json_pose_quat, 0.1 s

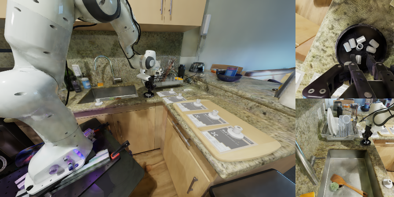R 625 61 203, 0 3 -100, 12 99 3, 22. Camera 41 -440 534, 66 60 -46, 66 -75 -2
{"arm": {"position": [0.625, 0.061, 0.203], "rotation": [0.002, -0.060, -0.998, -0.016], "gripper": 0.022}}

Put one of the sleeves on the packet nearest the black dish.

{"arm": {"position": [0.630, 0.059, 0.191], "rotation": [-0.001, -0.068, -0.998, 0.001], "gripper": 0.023}}
